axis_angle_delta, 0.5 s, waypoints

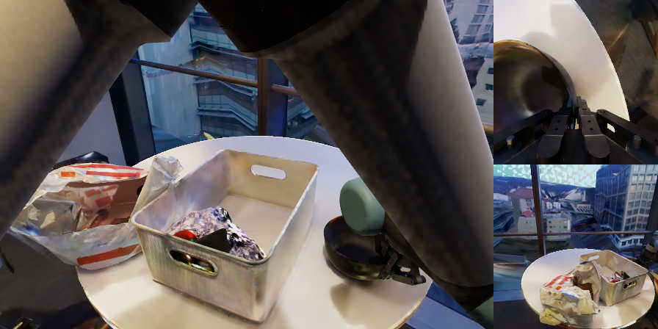R 573 -357 65, 22 16 -96, -78 -57 -28, 4. Camera 70 -285 534, 81 36 -47, 39 -92 -2

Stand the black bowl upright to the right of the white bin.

position: -0.3 -0.1 -0.5; rotation: 0.90 0.43 0.08 0.1; gripper: 0.0
